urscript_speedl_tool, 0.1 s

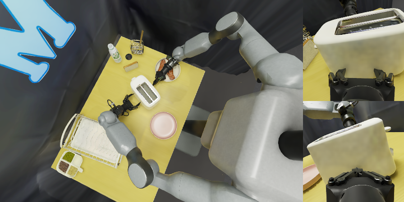R 8 887 254, -63 23 -74, -67 31 67, 0. L -112 886 156, 53 62 57, 62 18 -77, 79. Camera 953, 0 99 15, 100 0 0

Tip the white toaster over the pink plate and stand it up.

speedl(in_tool([0.026, 0.003, 0.011, -0.03, 0.06, -0.02]), a=5) # right
rq_move(255) # right
speedl(in_tool([0.020, -0.008, 0.004, 0.00, 0.04, 0.03]), a=5) # left
rq_move(27) # left
